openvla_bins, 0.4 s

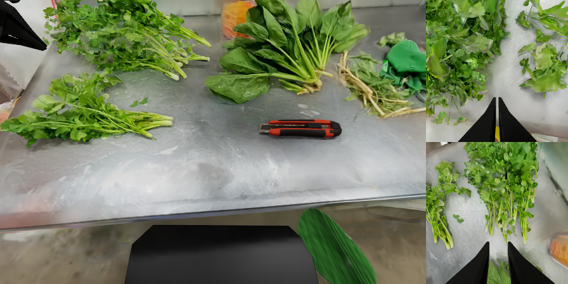R -67 -275 301, -45 26 85, 41 -79 45, 22. L -361 -201 391, 37 20 91, 3 97 -22, 3. Base. Camera 318, 0 -50 -86

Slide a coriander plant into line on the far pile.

128 128 128 128 128 128 57 126 125 134 130 127 129 11 128 128 128
